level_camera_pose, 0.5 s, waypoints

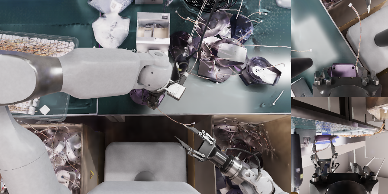R 126 828 57, -81 0 58, -58 -4 -81, 49. L 54 885 188, 11 99 -6, -51 1 -86, 66. Camera 951, 0 98 22, 100 0 0
R531707264419500558442496419049 L513721297511599494449501414066

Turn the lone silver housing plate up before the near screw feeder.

R531707264419500558442500419050 L513730297510599495449501414025
